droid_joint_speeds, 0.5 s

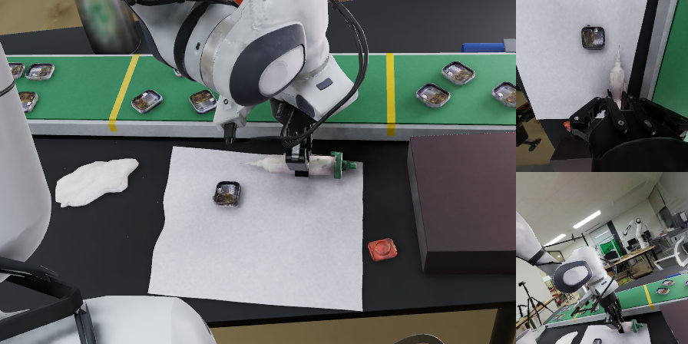R joints 13 27 -25 -134 30 156 55, 491 -137 32, 1 0 -100, 100 -5 1, 27. Camera -123 -204 748, 63 14 -76, 9 -99 -11

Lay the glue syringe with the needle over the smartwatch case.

[0.00, -0.10, 0.01, -0.19, 0.02, 0.10, -0.08, 1.00]
